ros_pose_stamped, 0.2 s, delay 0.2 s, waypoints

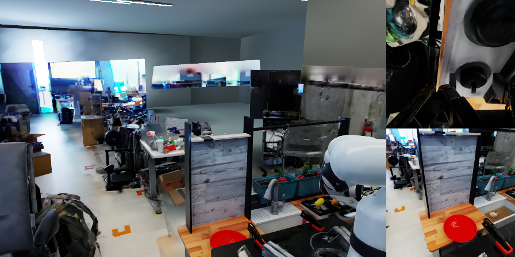R 513 -635 30, 12 -45 -89, 98 19 3, 51. Camera -351 598 763, 93 -30 -22, -31 -95 0
pose: {position: {x: 0.5129, y: -0.6345, z: 0.0304}, orientation: {x: 0.620, y: 0.747, z: -0.140, w: 0.194}}
gripper: {position: 0.0512}

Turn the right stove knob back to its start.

pose: {position: {x: 0.5110, y: -0.6378, z: 0.0322}, orientation: {x: 0.511, y: 0.828, z: -0.118, w: 0.198}}
gripper: {position: 0.0506}
